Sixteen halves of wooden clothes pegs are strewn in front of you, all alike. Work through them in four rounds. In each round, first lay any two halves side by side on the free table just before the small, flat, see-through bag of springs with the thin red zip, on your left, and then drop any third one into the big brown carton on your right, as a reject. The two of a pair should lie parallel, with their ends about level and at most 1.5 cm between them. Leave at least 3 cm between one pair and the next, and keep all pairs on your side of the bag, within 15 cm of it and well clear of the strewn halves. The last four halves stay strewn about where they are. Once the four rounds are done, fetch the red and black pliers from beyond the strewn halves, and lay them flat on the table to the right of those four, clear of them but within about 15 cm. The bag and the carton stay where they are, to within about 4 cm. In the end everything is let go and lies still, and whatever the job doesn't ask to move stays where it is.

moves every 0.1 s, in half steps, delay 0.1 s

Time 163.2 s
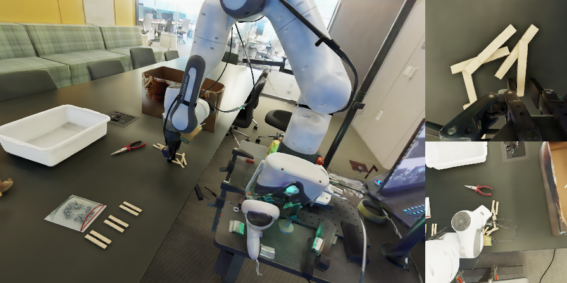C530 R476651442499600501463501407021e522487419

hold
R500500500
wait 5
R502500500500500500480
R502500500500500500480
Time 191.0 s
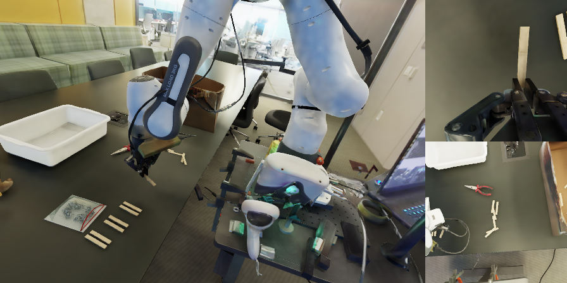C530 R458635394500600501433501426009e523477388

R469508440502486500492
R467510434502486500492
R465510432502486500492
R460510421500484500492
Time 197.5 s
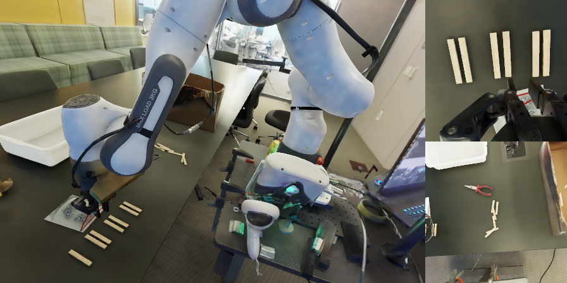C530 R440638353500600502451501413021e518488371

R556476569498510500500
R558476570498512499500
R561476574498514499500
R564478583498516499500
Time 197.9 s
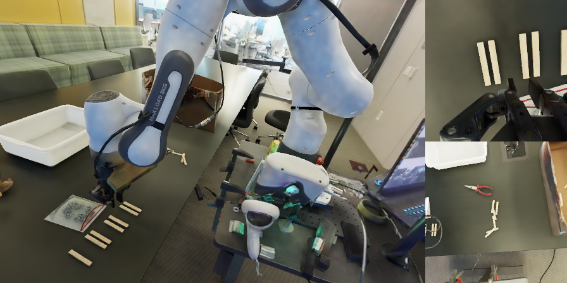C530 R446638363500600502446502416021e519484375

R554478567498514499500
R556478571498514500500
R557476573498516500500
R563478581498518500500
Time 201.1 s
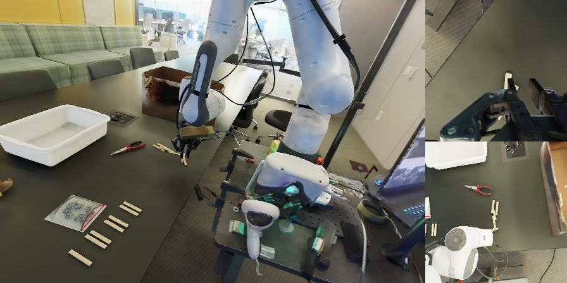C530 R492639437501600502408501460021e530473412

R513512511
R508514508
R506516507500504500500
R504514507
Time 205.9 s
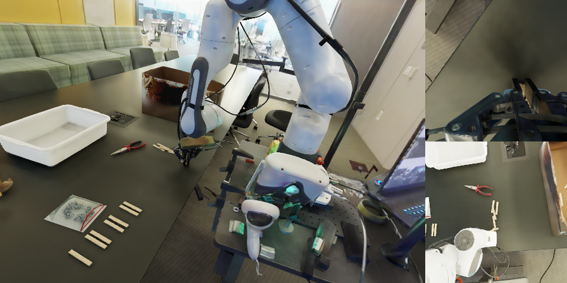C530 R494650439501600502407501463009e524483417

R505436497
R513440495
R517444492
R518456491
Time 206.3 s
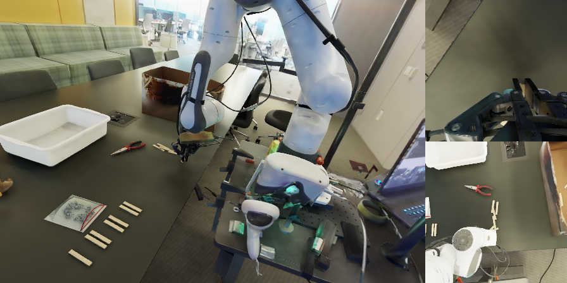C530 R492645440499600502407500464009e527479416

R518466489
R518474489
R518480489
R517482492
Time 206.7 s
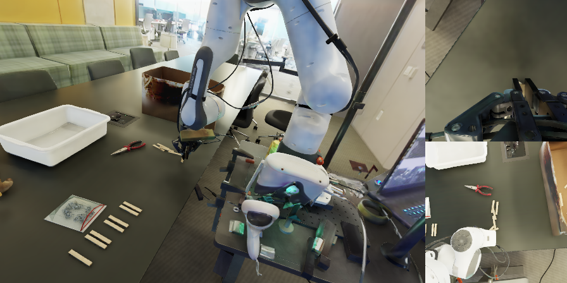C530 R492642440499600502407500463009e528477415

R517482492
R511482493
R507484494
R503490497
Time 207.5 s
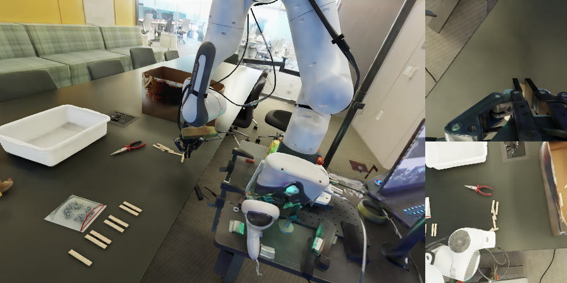C530 R494640439501600501407502463009e530474413

R498506500
R498506500
R498506500
R498506500
R498506500
R498506500
R498506500
R496504501
R494502501
R494502501
R494502501
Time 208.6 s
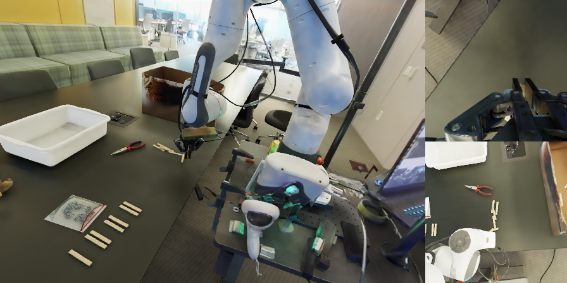C530 R495640439502600501407502463009e530474413

R496502501
hold
hold
hold
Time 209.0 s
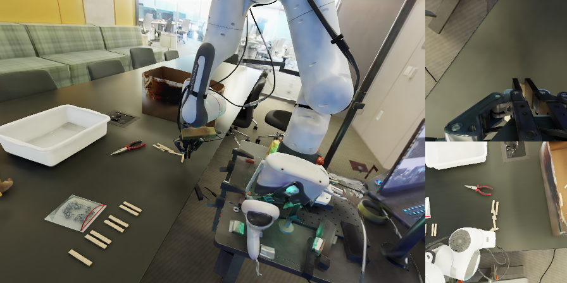C530 R494640439501600502407502463009e530474413

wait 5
R499488494500498500491
R495478487
R484474459500494500491
R473470432500490500491
R474470426500490500491
R473472416498488499491
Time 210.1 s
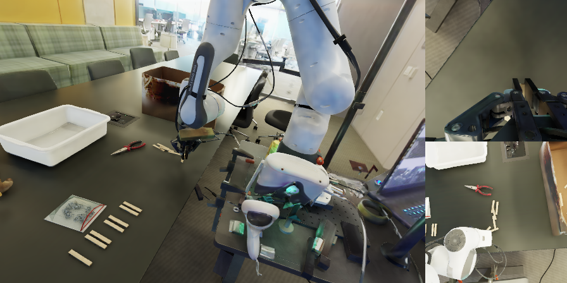C530 R491639435500600502408501461009e529474410

R479474413500488498491
R478476411499488496491
R489478431499492496491
R487478431499490496491
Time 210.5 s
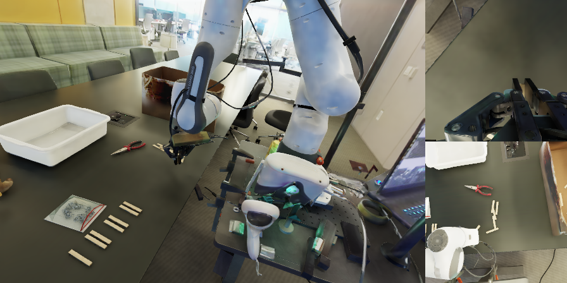C530 R485638422499600502411500455009e528473403

R485480432499488496491
R481480422499486496491
R485480438499488494491
R482482434499488494491
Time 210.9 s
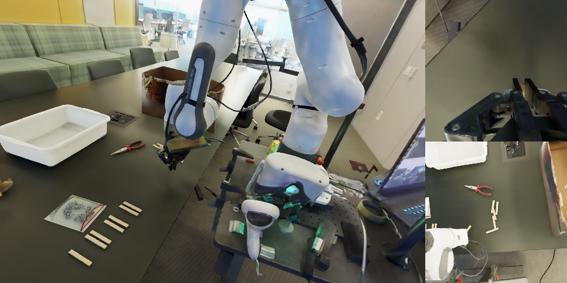C530 R481638411498600502414499450009e527473396

R477482431499486494491
R473484424501482496491
R479486441501486496491
R478488437501484494491
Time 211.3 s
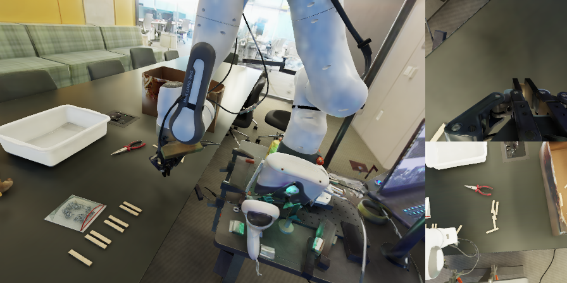C530 R477637400498600501418499443009e527473390

R478490435501484494491
R472492427501480494491
R478494444503484495491
R477498440503482495491
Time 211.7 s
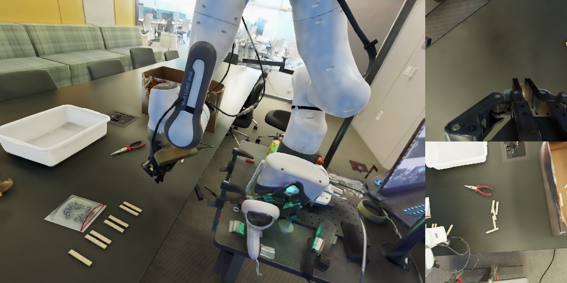C530 R472636389498600500422498437009e527473385

R477500438502480493491
R470502429504478493491
R476502446504484493491
R473502441505482495491
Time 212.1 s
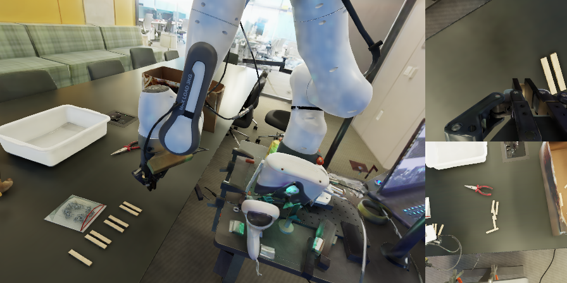C530 R468635378498600500428498431009e527474380

R473502439505480495491
R468502430505478495491
R475500448505484495491
R472502443505484495491
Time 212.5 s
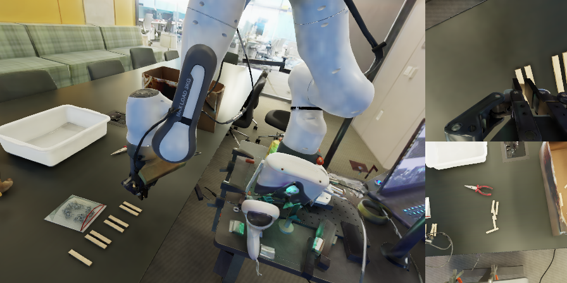C530 R464635367498600500434498425009e526476375

R471502439505482495491
R466502430505478495491
R474502445505484495491
R473504441505484495491
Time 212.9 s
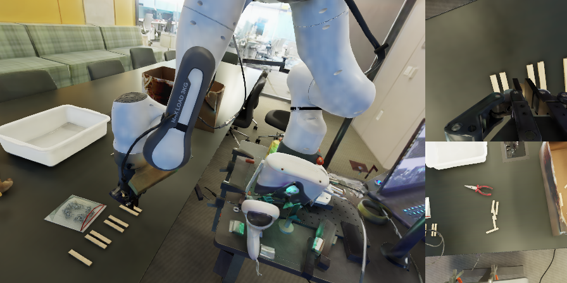C530 R459635357498600499441498419009e526478370

R472504435505484495491
R465504424505480495491
R473504441505484495491
R472506437505486495491
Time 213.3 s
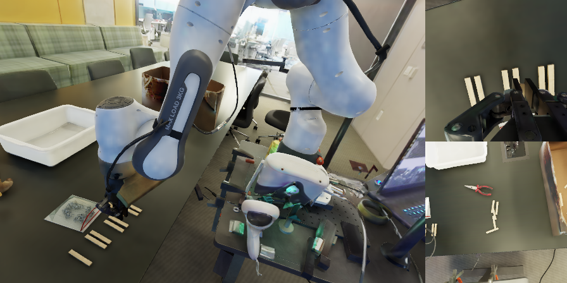C530 R455635347498600499447498415009e525481366

R470508435505486495491
R465510424505484497491
R471508441505488497491
R471514439507488496491
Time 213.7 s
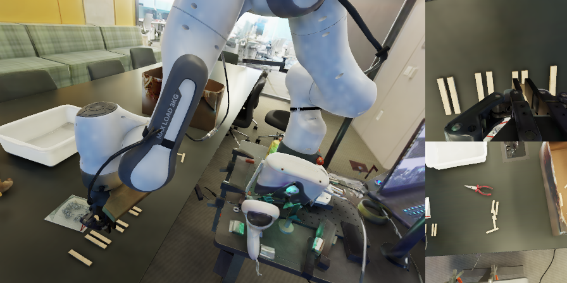C530 R450636336498600499452498412009e524484362

R470520435507488494491
R467520432507488496491
R467528434507488496491
R472532443507490496491
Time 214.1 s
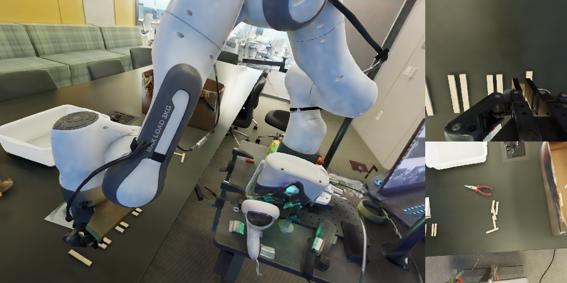C530 R446638326498600499457498410009e522489358

R477532458507492496491
R481534474505494497491
R486532485505496497491
R490528492507496496491
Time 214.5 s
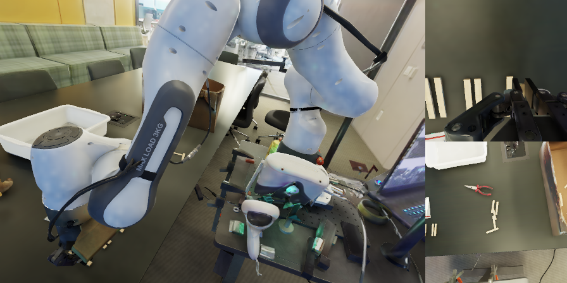C530 R443642319498600499459498409009e520496355

R493524496507496496491
R498522499505496497491
R500518500505496497491
R500516500505498497491
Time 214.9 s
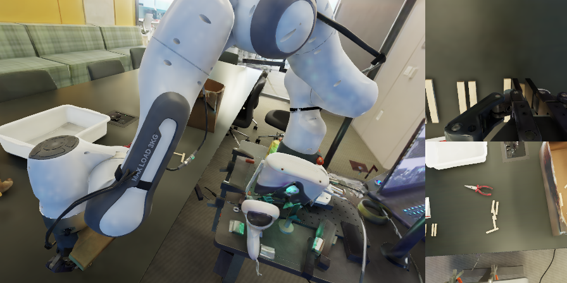C530 R442646318499600499459498409009e519500354

R498514500506498499491
R498510500506498499491
R498508500506496499491
R498506500506496499491
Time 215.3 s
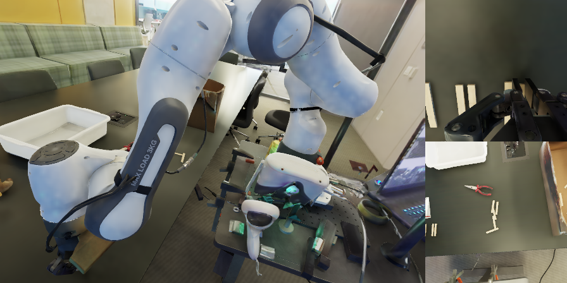C530 R442649318499600499459499409009e518501354

R498502500506496499491
R500500500506496499491
R500500502506496499491
R500498502506496499491
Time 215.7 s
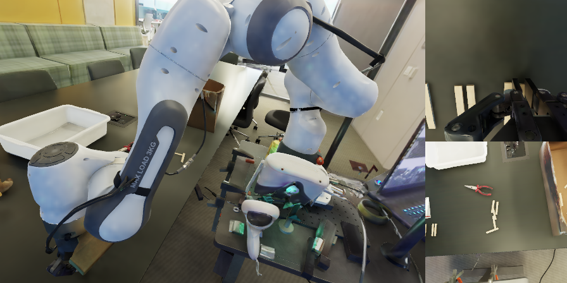C530 R442649318499600499459499409009e518502353

hold
hold
hold
R499500504
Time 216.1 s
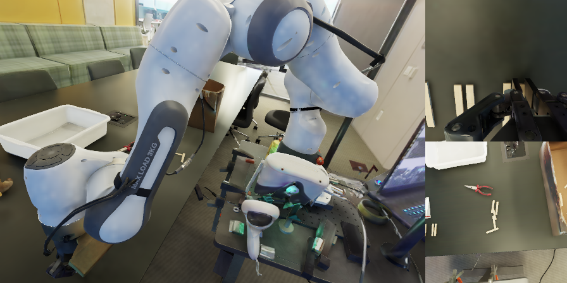C530 R442649318500600501461501408009e518502353

R499500504
hold
hold
hold
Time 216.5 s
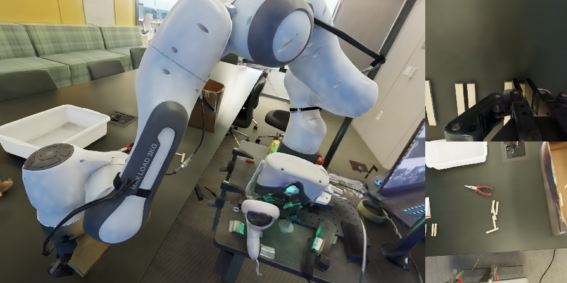C530 R442649318500600502461502408009e518502353

hold
R500500500500500500518
R500500500500500500518
R500484500500500500517
R500468500500500500508
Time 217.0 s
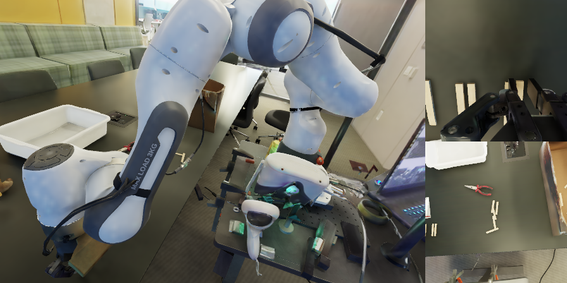C530 R442649318500600502461502408023e518502353

R507444521500502500500
R518422539
R531422567500506498500
R546430586500508498500
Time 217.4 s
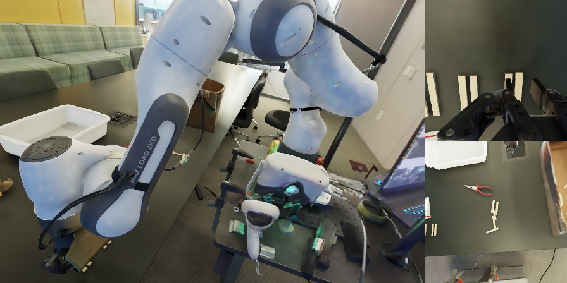C530 R441645320499600502460502408027e519499354

R557442597497510497500
R550458576495508497500
R550466576494508499500
R548472577494510501500
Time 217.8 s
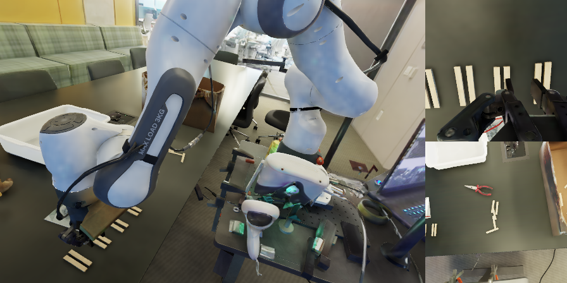C530 R445638332501600504455504411027e521490358

R550474585495512503500
R541476566495508503500
R541476568493512504500
R544476572493514504500
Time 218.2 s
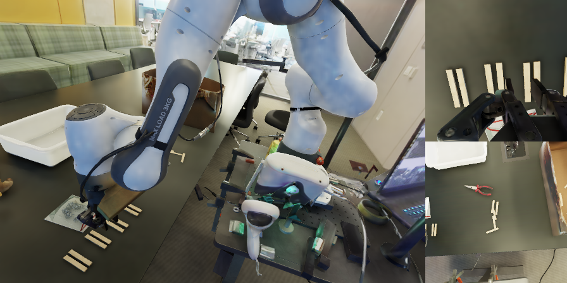C530 R449638344501600505450505414027e522486363

R547478583493518504500
R539480567493514504500
R539480569493516504500
R540480571493518504500
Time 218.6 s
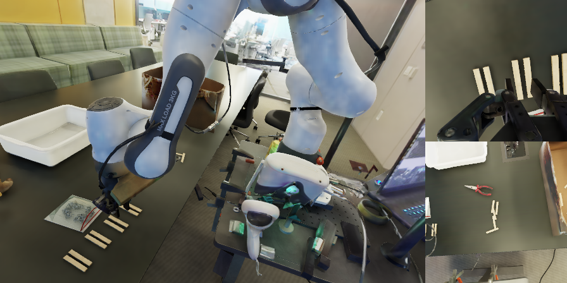C530 R453637355502600504442505418027e523482367

R544480580493522504500
R538480563495518503500
R539478567495518503500
R538478571495522505500
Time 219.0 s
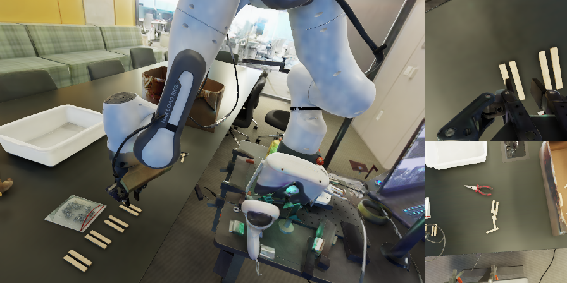C530 R457637366502600504434505425027e524480371

R542480580495526505500
R537480565495520505500
R537480567495522505500
R538480571495524505500
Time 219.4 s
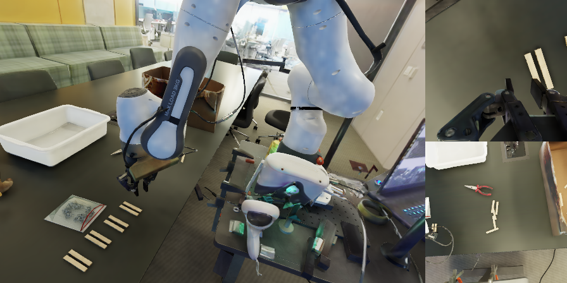C530 R462637377503600504426505432027e524478375

R540480581495528505500
R534480564495522505500
R535480568496522507500
R536480570496524507500
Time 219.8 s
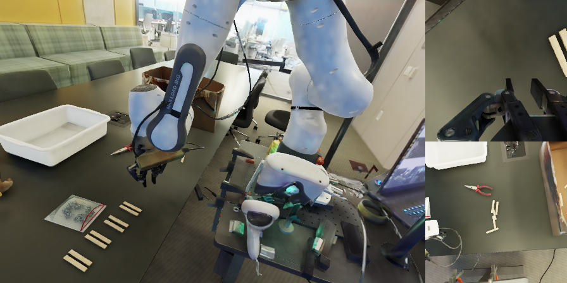C530 R466637388503600503419505442027e524476380

R540480581496528507500
R534480564498522507500
R535480568498522507500
R536480571498522507500
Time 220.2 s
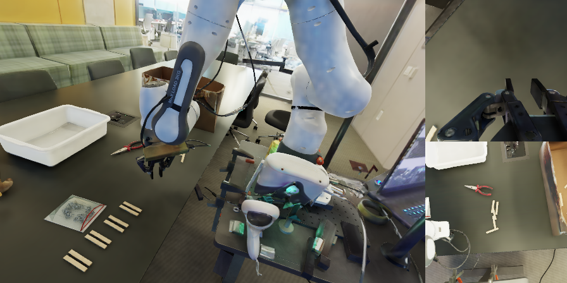C530 R470637399503600503412504453027e525475385

R540480581498526507500
R535480566497520505500
R536480570498520507500
R536480571498522507500
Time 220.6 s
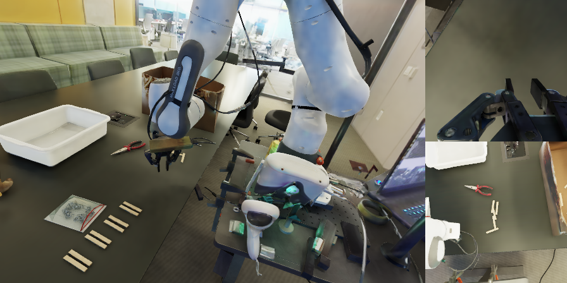C530 R474637410504600502407504464027e525475390

R538480581498524507500
R532480564499518506500
R534482570499516506500
R536484571499518506500
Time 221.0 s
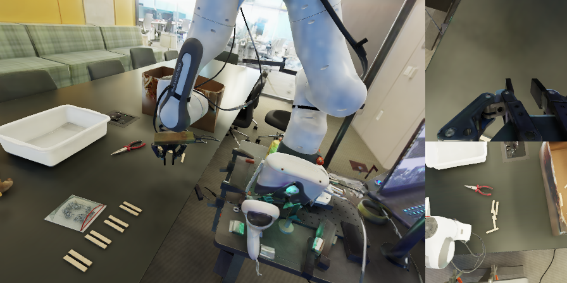C530 R478637421504600502403504475027e526474396

R540486581499520506500
R533486566499516506500
R534488570499516506500
R534492572499516506500
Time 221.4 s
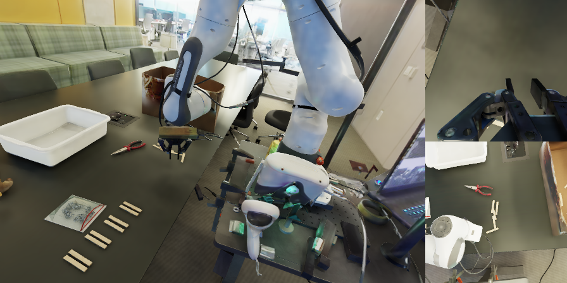C530 R482637431504600501401504485027e527474401

R535494576499518506500
R527494559499512506500
R523500552501512506500
R517504545501512506500
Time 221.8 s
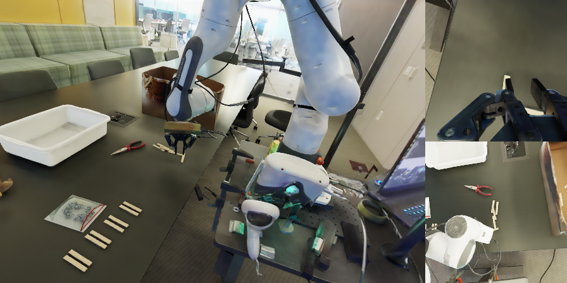C530 R486637441504600501400504494027e528474406

R514508540501512506500
R511508534501508506500
R508514531501506506500
R506518525501506506500
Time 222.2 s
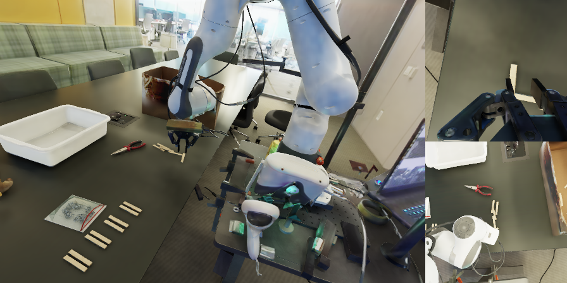C530 R489638446504600500400504500027e528475409

R503520520501506506500
R502518516501504506500
R500518510501502506500
R499518506501502506500
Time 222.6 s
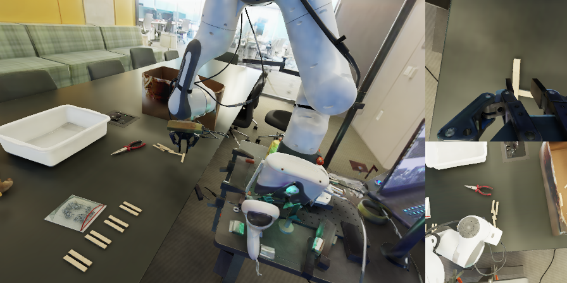C530 R489640449504600500400504503027e527477411

R499514504
R499514506
R498512507
R498508507
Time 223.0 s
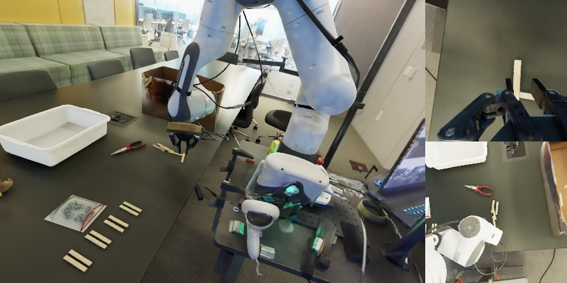C530 R489642449504600500400504504027e526478412

R499506506
R499502506
R499502504
R499500504
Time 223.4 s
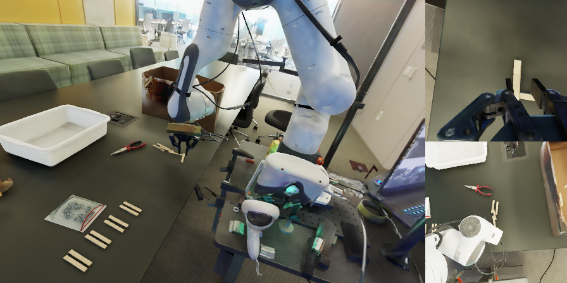C530 R489643449504600500400504505027e525479412

R499500504
R503500503
R505500503
R506500501
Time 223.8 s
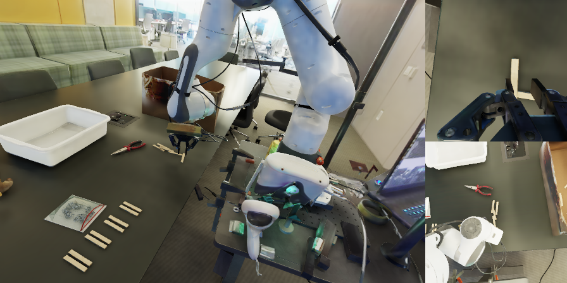C530 R489643449502600501400502504027e525479413

R506498499
R503498497
R501498496
R501496498
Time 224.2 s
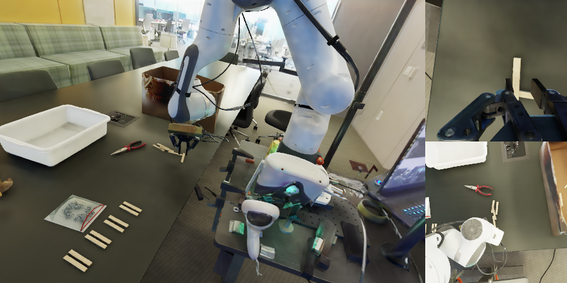C530 R489644450501600501400501504027e525480414

R500496498
hold
R500496500
R500496500
R500496500
R500496500
R500496500
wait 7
R500512500
R500522500
R500522500
R500530500
R498534500
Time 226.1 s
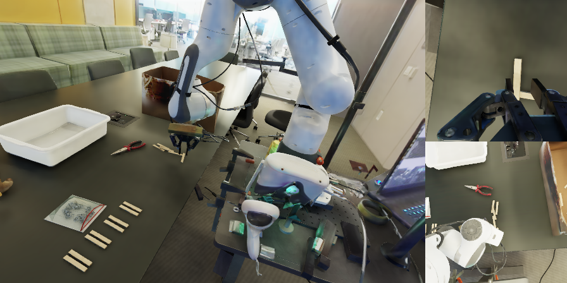C530 R490643449501600501400501504027e525479414

R496538501
R495536503
R491536504
R489536507
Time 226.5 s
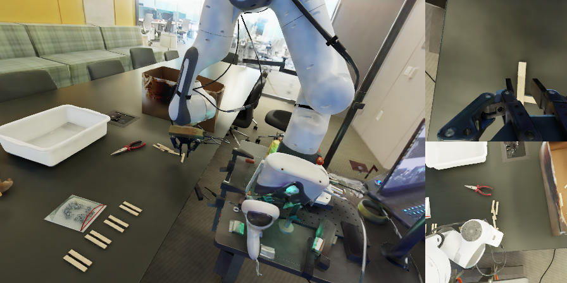C530 R491645448502600501400502504027e524481414

R487534507
R487532507
R487530507
R487526507
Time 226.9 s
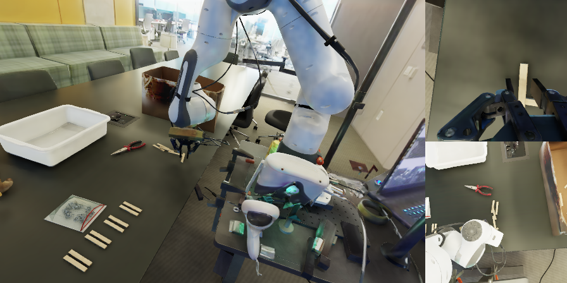C530 R491647448502600501400502504027e524482414

R487524507
R487524507
R489522507
R491522506
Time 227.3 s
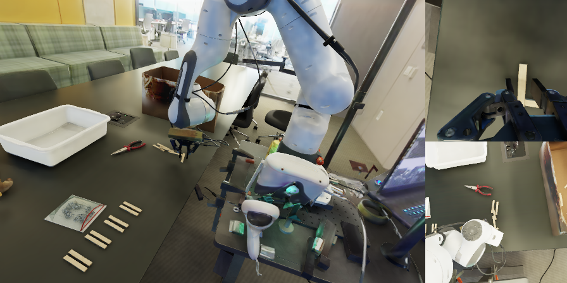C530 R490648449502600501400502504027e523483415

R495516505
R497510503
hold
R498498499
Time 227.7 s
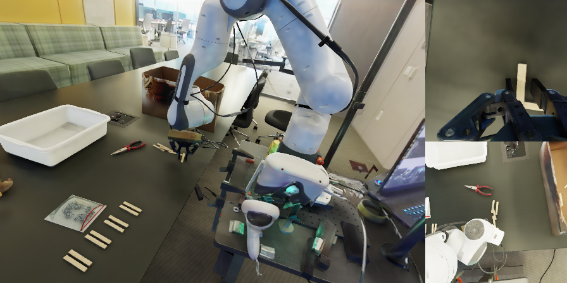C530 R490651450501600501400501504027e522486417

R500496498
R501496498
R502496500
R502496500
R502496500
R502496500
R502496500
R502496500
R502496500
R502496500
R502496500
R502496500
R502496500
R502496500
R501496498
R501496498
R503498497
R504498499
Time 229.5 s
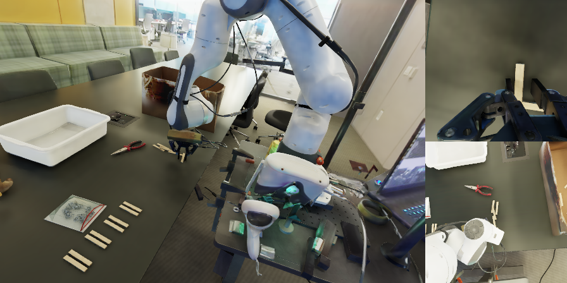C530 R489651449501600501400501504027e522486417

hold
hold
hold
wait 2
R500502498500500500474
